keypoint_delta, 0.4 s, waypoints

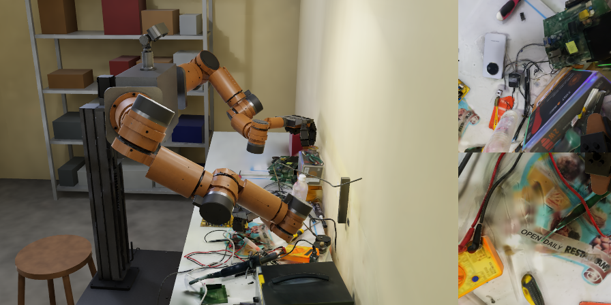R 60 893 1596, -4 99 13, -26 12 -96, 54, tips -95 -73 150, -106 -128 153, -82 -147 151, -37 -90 43, -19 -109 35. L 368 716 2057, 17 97 -20, 20 16 97, 62, tips -94 72 151, -111 136 155, -86 153 152, -37 90 42, -18 109 35. Camera 951, 0 34 94, 100 0 0

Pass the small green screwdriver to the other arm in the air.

R500500500499501496501500504t500500500r500500500l500500499 L454474522488492538490519545t500500500i500500500m499501500r500500500l500500500
